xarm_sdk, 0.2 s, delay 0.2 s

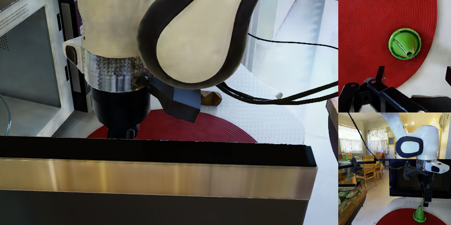R 518 1 104, 2 2 -100, 11 99 3, 88. Camera 469 494 581, -2 -81 -59, -100 3 0
arm.set_servo_cartesian([517.6, 0.5, 103.8, 178.5, 1.2, 173.9])
arm.set_gripper_position(850)

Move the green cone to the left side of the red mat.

arm.set_servo_cartesian([502.3, -1.7, 109.0, 179.9, 0.1, 174.4])
arm.set_gripper_position(849)
